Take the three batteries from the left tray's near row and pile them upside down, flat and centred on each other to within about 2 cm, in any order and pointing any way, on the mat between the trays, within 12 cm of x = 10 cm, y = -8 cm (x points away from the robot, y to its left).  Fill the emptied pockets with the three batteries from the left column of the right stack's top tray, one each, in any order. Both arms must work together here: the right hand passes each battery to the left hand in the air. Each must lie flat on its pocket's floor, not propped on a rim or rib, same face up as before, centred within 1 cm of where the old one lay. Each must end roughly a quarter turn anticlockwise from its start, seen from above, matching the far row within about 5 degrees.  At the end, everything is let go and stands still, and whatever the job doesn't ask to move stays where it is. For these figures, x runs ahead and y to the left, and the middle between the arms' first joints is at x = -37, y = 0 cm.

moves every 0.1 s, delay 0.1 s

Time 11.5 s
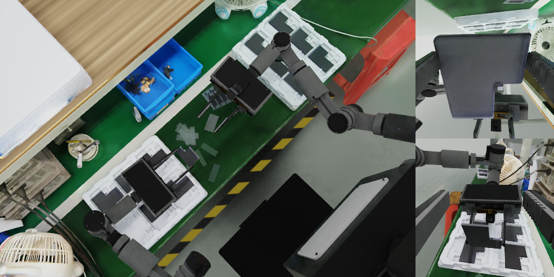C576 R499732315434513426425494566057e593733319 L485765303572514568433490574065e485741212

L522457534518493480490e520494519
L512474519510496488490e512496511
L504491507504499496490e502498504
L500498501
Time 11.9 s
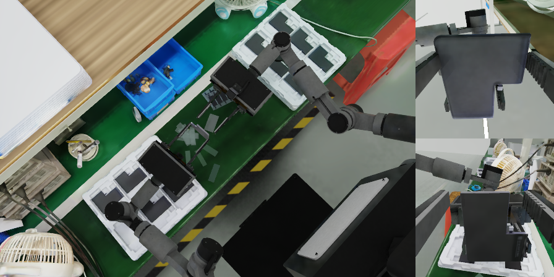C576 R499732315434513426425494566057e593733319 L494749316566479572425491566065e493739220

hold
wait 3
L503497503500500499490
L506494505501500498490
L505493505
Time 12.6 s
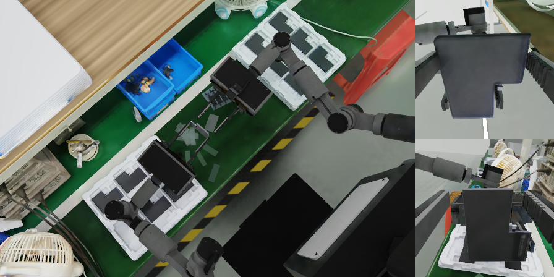C576 R499732315434513426425494566057e593733319 L494748317566478572425492565065e493739220

L506493505501500498490
L505495504
L504495503501500499490
L503497502
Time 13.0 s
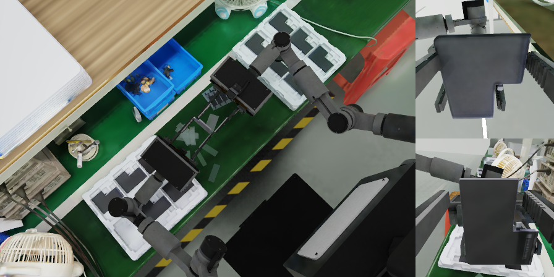C576 R499732315434513426425494566057e593733319 L496745319565476572425492565065e495739222

L502498502
hold
hold
hold
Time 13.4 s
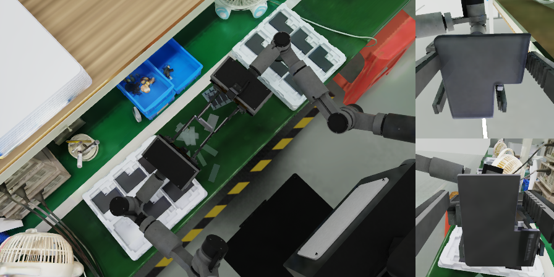C576 R499732315434513426425494566057e593733319 L497744320565475572425492565065e496738222

hold
L501500501
L501499501
L501499501
R500500500500500500474
R500499500500500500474
R499499500500500500484
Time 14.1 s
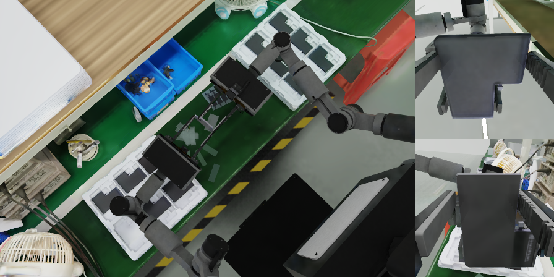C576 R498732315434513426425494566045e593733319 L497744320565475572425492565065e496738222

R500500500500500500490
R500500500500500500490
R500500500500500500490
L500500500500500499522
L500500500500500499522
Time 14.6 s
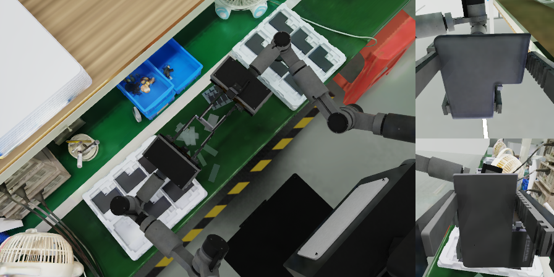C576 R498732316434513426425494566043e593733319 L497744320565475572425492565069e496738222

L499499499500500500514
L498499498
L496497495
L494494492
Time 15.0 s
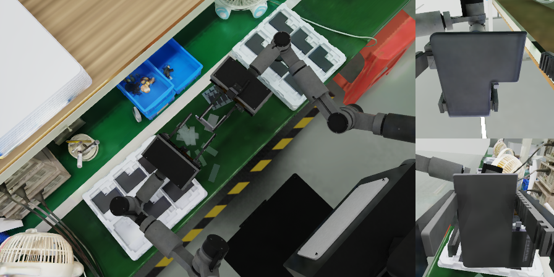C576 R499732315434513426425494566043e593733319 L496743320564475572424493565086e497739222

L493494492
L493494492
L493494492
L493493492
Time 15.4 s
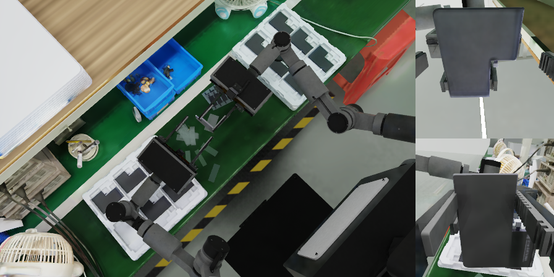C576 R499732315434513426425494566043e593733319 L494740316565474572425493565086e497739221

L493493492
L493494492
L493494492
L493494492
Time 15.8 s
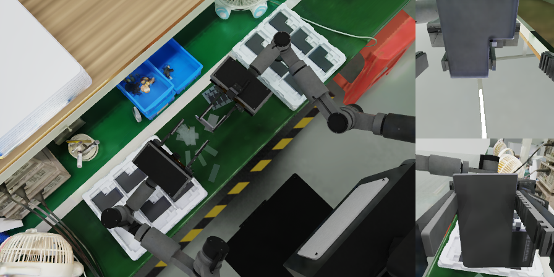C576 R499732315434513426425494566043e593733319 L491737313565474572425493565086e497740221

L496497495
L499499498
hold
hold
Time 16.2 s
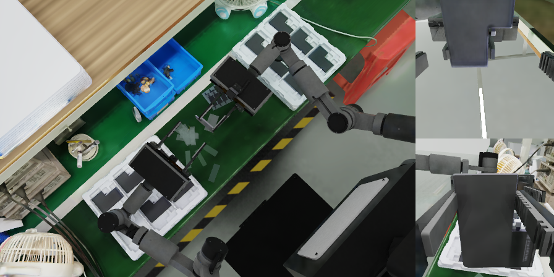C576 R499732315434513426425494566043e593733319 L489736311565474572424493565086e497740220

hold
R500506496502499497490e500500500
R502522488506497490490e499499499
R506543481511495481490e498499498
R512562479516494473490e498499498
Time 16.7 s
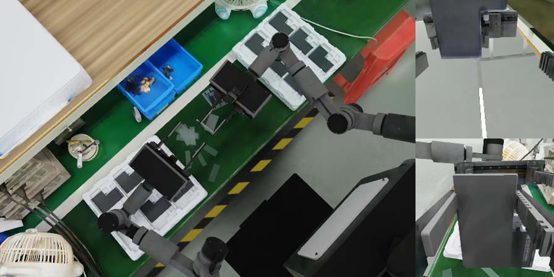C576 R499739312438524426423498564043e592733319 L489736311564474572424493565086e497740220

R521574485522495468490e498499498
R530579498527498465490e498500497
R536575515530501465490e497500497
R540564531533504467490e497499498
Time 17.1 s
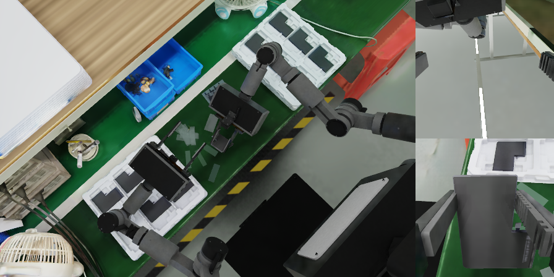C576 R510771309466573441424515563043e592733317 L489736311564474572424493565086e497740220

R540551544535507471490e498500498
R536534549533508477490e499501498
R530519547529508483490e499501499
R521507537522506489490e500501500
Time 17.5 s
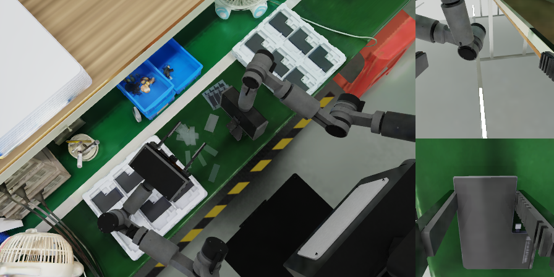C576 R526790327498599487437509577043e591733317 L489736311564474572424493565086e497740220

R512502523513504494490e500500500
R504500508505502498490e500500500
hold
hold
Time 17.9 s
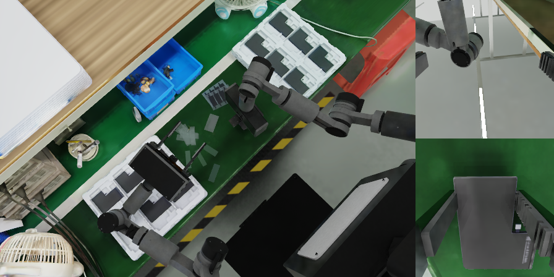C576 R531792336506600504441501581043e591733317 L489736311564474572424493565086e497740220

hold
hold
R499505500499500501490
R499509500498500502490
R500510499
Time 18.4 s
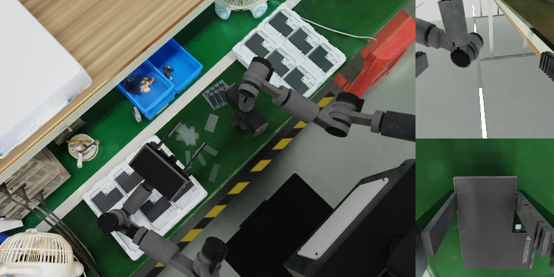C576 R530792336505600504441500581043e591733317 L489736311564474572424493565086e497740220

R500511500
R500510500
R500509500
R500505500
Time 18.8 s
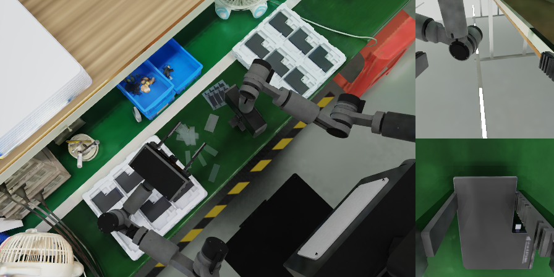C576 R530796336504600503442500581043e592735316 L489736311564474572424493565086e497740220

R500504500
R500505500
R500504500
R500503500
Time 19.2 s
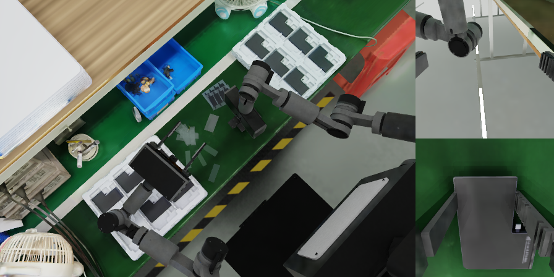C576 R530798336504600503442500581043e592735316 L489736311564474572424493565086e497740220

R500502500499500500514
R500500500499500500514
R500499501500500500508
R500499501
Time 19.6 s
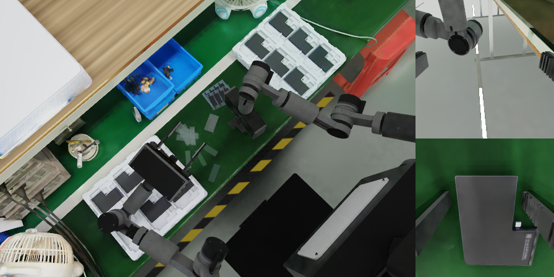C576 R530799335505600502442501581056e592735316 L489736311564474572424493565086e497740220

R500494500
R500490500
R500489500
R500488500
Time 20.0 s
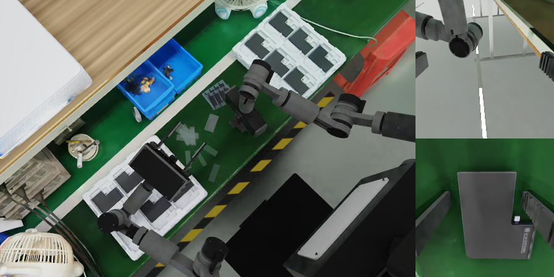C576 R531797335505600502442501581056e592735316 L489736311564474572424493565086e497740220

R500488500
R500489500
R500494500
hold
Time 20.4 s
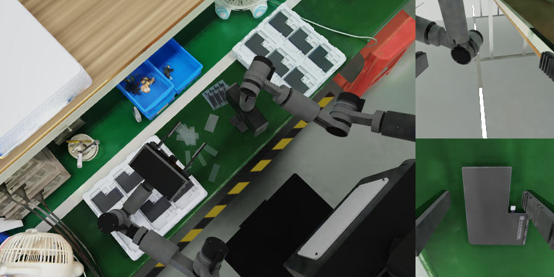C576 R531792335505600502442501581056e591734317 L489736311564474572424493565086e497740220

hold
hold
R501499501500501501500e502502500
R501497504499505503500e505505499
R503495507499512505500e508508498
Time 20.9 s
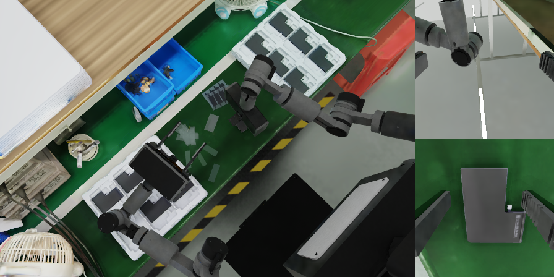C576 R530791336503600502443500582056e592734317 L489736311564474572424493565086e497740220

R507494512498518506500e512512498
R512493517498522508500e515515497
R518492523498526509500e518517496
R527492528498530508500e520518495
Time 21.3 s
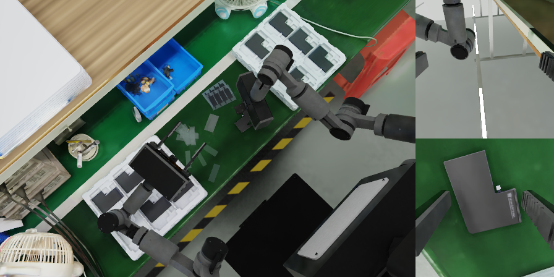C576 R533787342492600500469497595056e597739316 L489736311564474572424493565086e497740220

R535492533499533508500e522518495
R543494535499535507500e524518494
R551495535499535506500e523516493
R555495533500534506500e524515493
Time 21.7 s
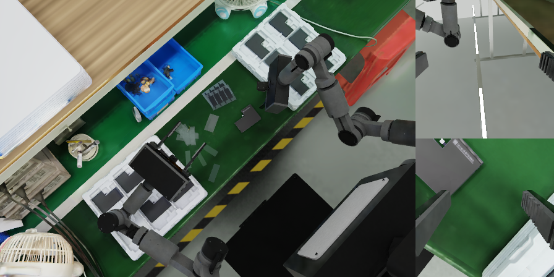C576 R549784356481598505519498598056e606746314 L489736311564474572424493565086e497740220

R556496528501533504500e523514493
R554495523502529503500e520511494
R547496518502523502500e517509495
R536498512501517501500e512506496
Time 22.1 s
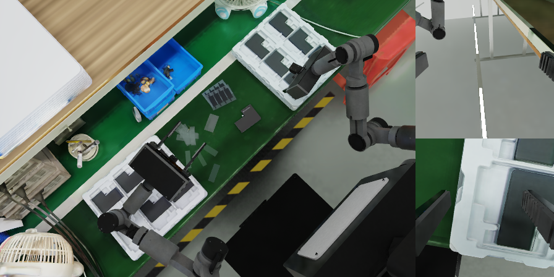C576 R572781368479596516561500579056e615752311 L489736311564474572424493565086e497740220

R522499506501510501500e507504497
R508499502500504500500e503502499
hold
hold
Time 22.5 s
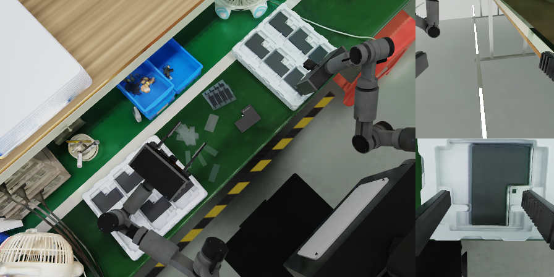C576 R581781370481596519571500570056e618754310 L489736311564474572424493565086e497740220

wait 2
R504504497 L500501500496501506500
R507508494 L501502500492501513500
R505506495500501500500 L501502500494501509500
R505506496 L501501500494501509500
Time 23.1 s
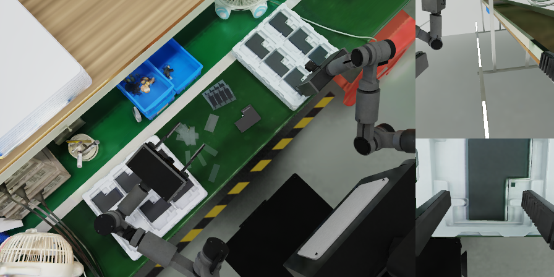C576 R583783369482596520572500569056e620754308 L489737311567486573426490566086e497740220

R507509494 L501502500491502514500
R506510494500501500500 L501503500490502516500
R505509495 L501502500490502516500
R504509497 L501503500490502516500
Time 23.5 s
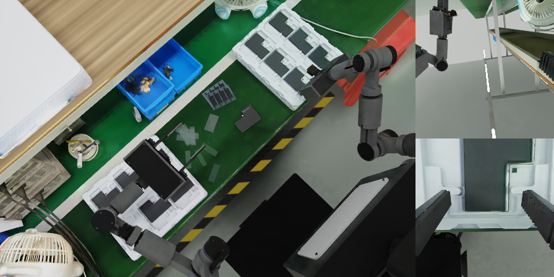C576 R585786367482596520573499569056e623756304 L489738310569510571430485570086e496739222

R502510498 L501502500490502516500
R501509499 L501502500489502515500
R500509499 L501502500490502515500
R500507500 L500502499490502516500
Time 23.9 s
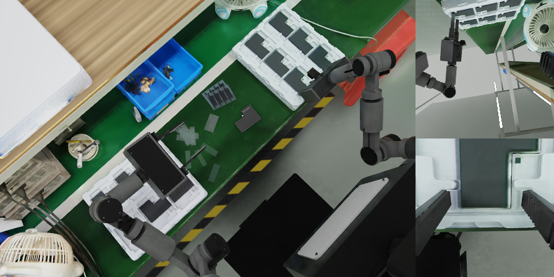C576 R586790367482596520573499568056e625757301 L490739310567534566436482574086e493736225

R500506500 L500502499490502516500
R500505500 L500501500490502515500
R500504500 L500501500490502515500
R500502500500501500476 L500501500490502516500
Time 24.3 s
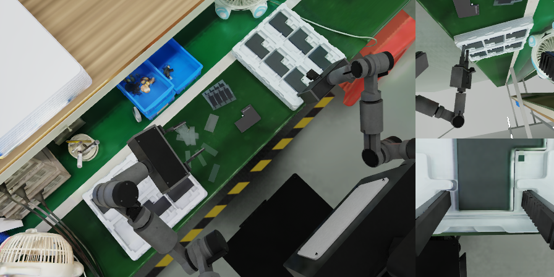C576 R586792367481596521573499569056e626757300 L490740310557561555444479580086e491730229

R500501500500501500476 L500501499490502516500
R502501499499501500485 L500501499490503515500
R501498499500500500490 L500501500490502515500
R500496500500500500490 L500501500490502516500
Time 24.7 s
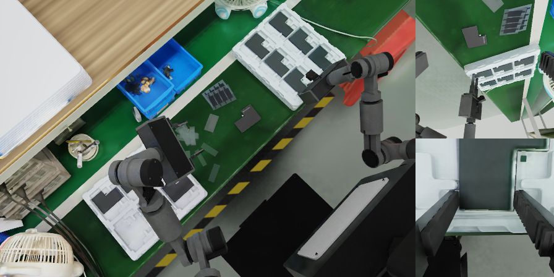C576 R585792366481596520573500569043e626757299 L490740310541580543452480585086e489723234

R500493500500500500490 L500500499490502515500
R500492500 L500501499492502513500
R500493500 L500500500494502510500
R500493501 L500500500494501508500
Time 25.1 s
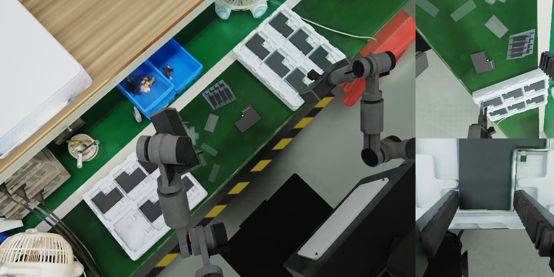C576 R586790365481596520573500568043e625757300 L490741309525592530459482589086e490716239

R500494501 L500500500495501507500
R500492500 L499497500494501510500
R500488500 L499494499491502514500
R500487500 L499491500490502516500
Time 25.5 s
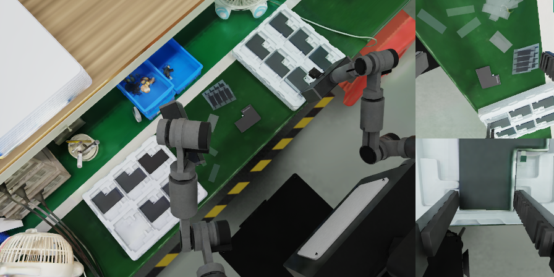C576 R587787366482596519574500568043e624756302 L490741309511597520463486592086e491710242

R500488500 L499491500490502516500
R499493500 L499495500495501509500e501483506
R499498501 L500498501e496495500
hold
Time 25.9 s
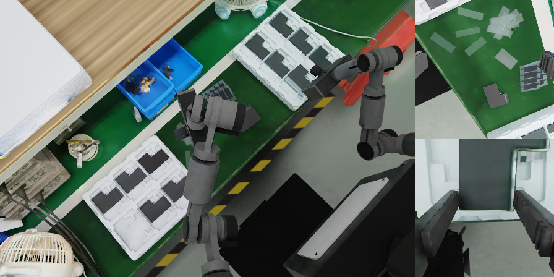C576 R587783366481596520574500568043e622756305 L491738309495599509468490594086e494701246

hold
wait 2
R488498497500497501490e495498500
R454491487499486504490e481492500
R414480472499473508490e464484501
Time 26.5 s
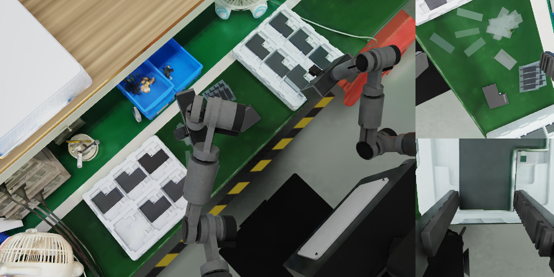C576 R582782365480596518570501571043e619754305 L491738309495599509467490594086e493701246

R387466456500464511490e453475500
R377453437503457511490e447467498
R383443424507454510490e448462495
R404445419509456507490e454460493
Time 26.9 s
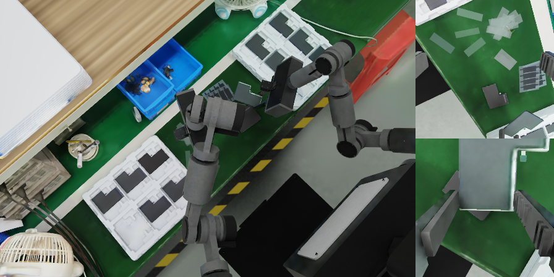C576 R534767343460592503519506598043e601743305 L491738309495599509467490594086e493701246

R428451423511462505490e463463492
R452462438510471504490e474471492
R474478462507483502490e485482494
R491492485503494500490e494493497
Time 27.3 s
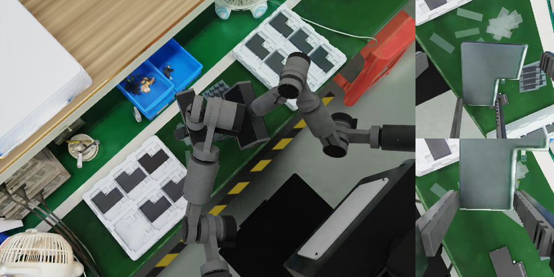C576 R506748313455589493468491594043e586730302 L491738309495599509467490594086e493701246

R499499498
R500500500
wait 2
R499495500
R499490500
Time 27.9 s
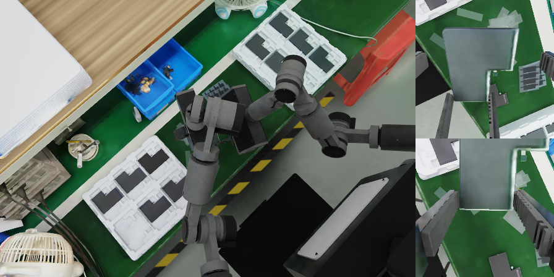C576 R505747311455589493465490593043e585728301 L491738309495599509467490594086e493701246

R499489500
R498490499500499500490
R498492499
R499493500e497495509
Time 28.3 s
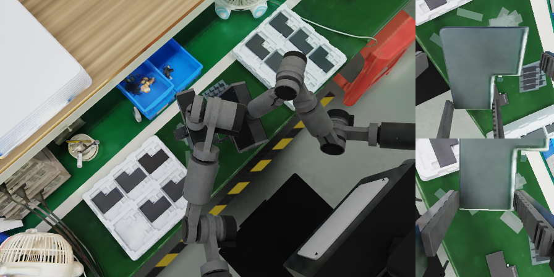C576 R504742312455589494464489593043e583725303 L491738309495599509467490594086e493701246

R500495500e498497509
R500496501
R500498500
hold
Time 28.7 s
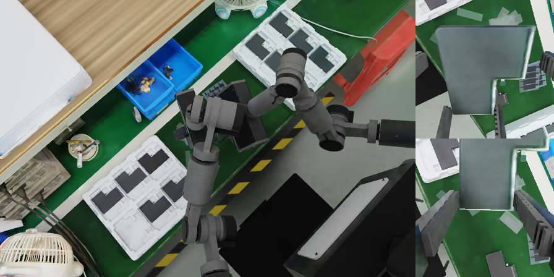C576 R504740311455589493464489593043e582724305 L491738309495599509467490594086e493701246

hold
hold
L500500500500500500468
L500500500500500500468
L500500500500500500478
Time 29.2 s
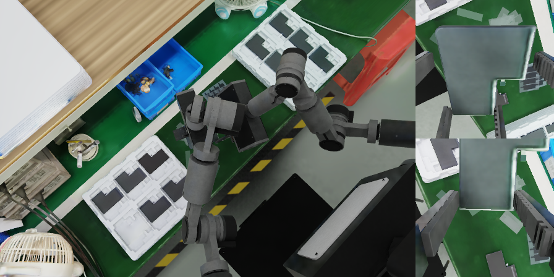C576 R504740311455589493465489593043e582724305 L491738309495599509467490594071e493701246

L500500500500500500490
L500500500500500500490
L500500500500500500490
R500500500500499500515
R500500500500499500515
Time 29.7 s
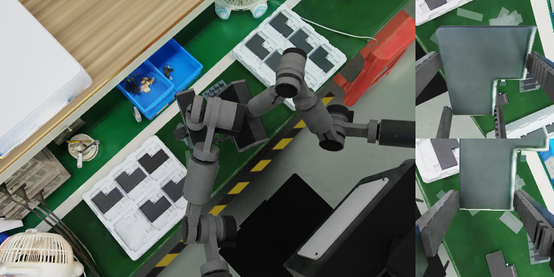C576 R504740311455589493464489593045e582724305 L491738309495599509467490594065e493701246

R501499500500500500508
R502498501
R505495502
R508493503
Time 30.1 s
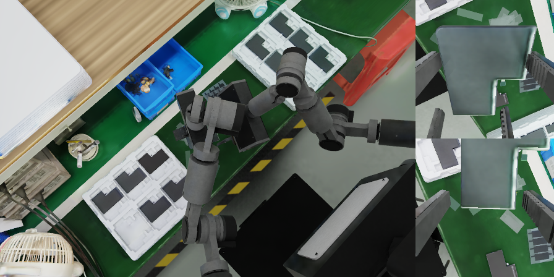C576 R505740311455589493464489593057e582724305 L491738309495599509467490594065e493701246

R510492504
R510492504
R505496502
hold
